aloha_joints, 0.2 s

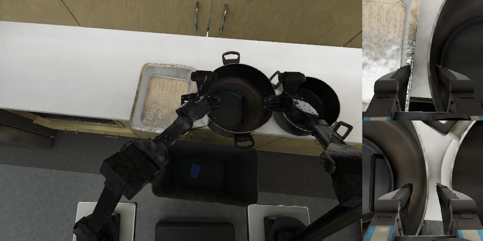R joints -6 28 19 11 20 -16, 471 -338 122, 38 0 -92, -4 -100 -1, 35. L joints -41 46 -16 28 41 -55, 485 -31 119, 44 1 -90, -3 -100 -3, 36. Camera 181 12 970, 25 3 -97, 1 -100 -3
[-0.721, 0.799, -0.271, 0.487, 0.716, -0.959, 0.48, -0.100, 0.481, 0.326, 0.198, 0.346, -0.272, 0.46]

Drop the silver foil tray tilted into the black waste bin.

[-0.730, 0.681, -0.197, 0.456, 0.762, -0.934, 0.46, -0.106, 0.351, 0.376, 0.169, 0.414, -0.245, 0.46]
